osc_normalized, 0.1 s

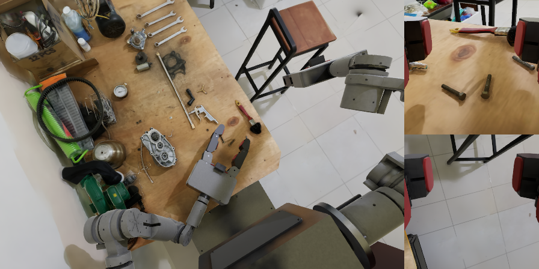R 439 -497 227, 26 -30 -92, -23 -94 24, 106. L 375 -169 71, 54 -80 -26, -84 -51 -17, 106. Camera 292 40 1056, 15 -9 -98, -49 -87 1

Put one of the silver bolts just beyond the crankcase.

[0.000, 0.000, 0.000, 0.000, 0.000, 0.000, -1.00, -0.072, 0.056, -0.052, -0.020, 0.038, 0.041, -0.99]
